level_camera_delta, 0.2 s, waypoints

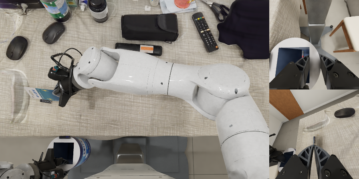R -252 756 114, -71 69 -17, 11 34 93, 1. L -238 874 -154, 42 91 0, 0 0 -100, 27. Camera 849, 2 99 16, 100 -2 0

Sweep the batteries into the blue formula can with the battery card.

R497500504501500500499 L500500500500500500473
